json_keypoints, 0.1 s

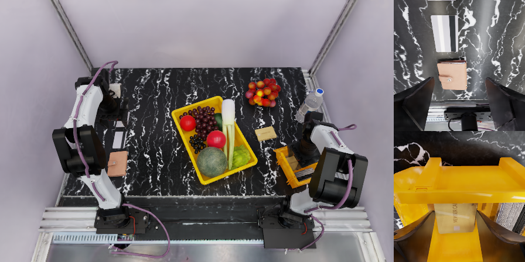R 218 -379 45, 1 -23 -97, -95 -31 6, 55. L 341 350 140, 18 -1 -98, 1 -100 1, 71. Camera -172 14 963, 50 1 -86, 0 -100 -1
{"right": {"points": [216.7, -351.5, 161.5, 254.2, -366.9, 42.4, 182.7, -390.6, 46.9]}, "left": {"points": [319.8, 351.4, 257.6, 341.8, 304.4, 140.2, 340.9, 395.7, 139.0]}}

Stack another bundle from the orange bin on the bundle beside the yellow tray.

{"right": {"points": [221.6, -350.2, 173.6, 258.7, -369.2, 56.5, 196.8, -389.1, 58.1]}, "left": {"points": [319.6, 351.5, 257.7, 341.5, 304.2, 140.3, 340.7, 396.0, 139.1]}}
